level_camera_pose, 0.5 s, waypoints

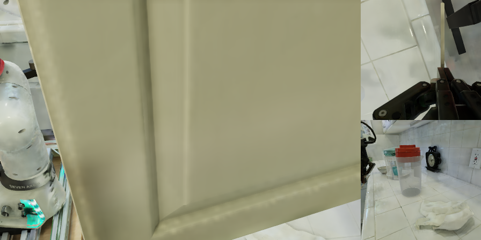R -60 730 763, -2 99 -12, -97 1 24, 4. Camera 829, 0 65 76, 100 0 0
R485682441498599488403501524004

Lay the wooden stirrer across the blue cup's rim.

R505673480501599483402498482000
